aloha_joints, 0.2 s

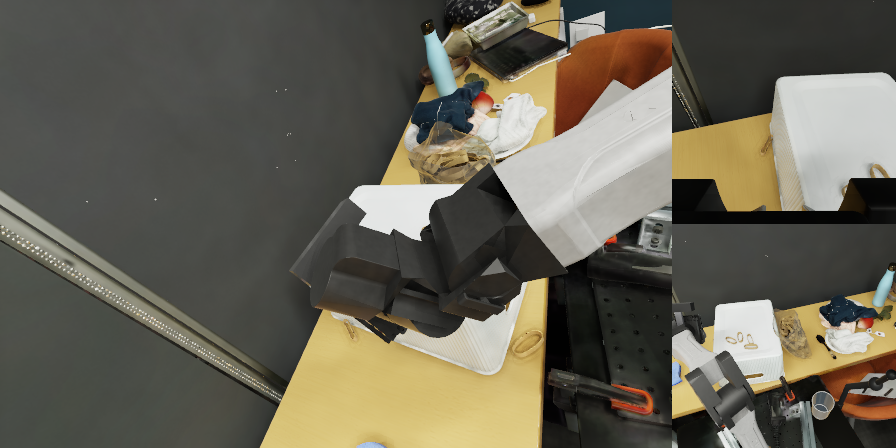R joints 34 112 95 -23 39 22, 475 210 220, 85 -18 -50, -16 -98 8, 31. Camera 218 352 582, 69 -43 -58, -72 -51 -48
[0.600, 1.950, 1.658, -0.399, 0.682, 0.383, 0.42]

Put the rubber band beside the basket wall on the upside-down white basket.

[0.643, 2.128, 1.780, -0.346, 0.813, 0.442, 0.41]
